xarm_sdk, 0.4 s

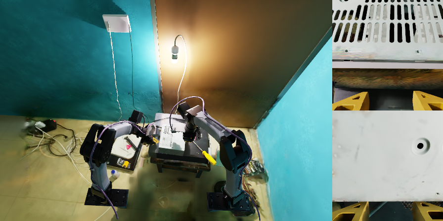R 320 -105 92, 0 4 -100, 100 -10 -1, 34. L 318 69 53, -4 -80 -59, -100 6 -2, 33. Camera -112 8 999, 55 1 -83, 3 -100 1
right.set_servo_cartesian([320.0, -104.8, 91.6, -179.5, -2.2, 84.4])
right.set_gripper_position(306)
left.set_servo_cartesian([318.3, 69.4, 53.1, -178.4, -53.6, -94.8])
left.set_gripper_position(306)

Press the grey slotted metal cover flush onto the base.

right.set_servo_cartesian([321.5, -89.6, 74.8, -179.3, -1.4, 84.1])
right.set_gripper_position(315)
left.set_servo_cartesian([314.8, 60.8, 48.5, -181.4, -54.6, -93.8])
left.set_gripper_position(307)
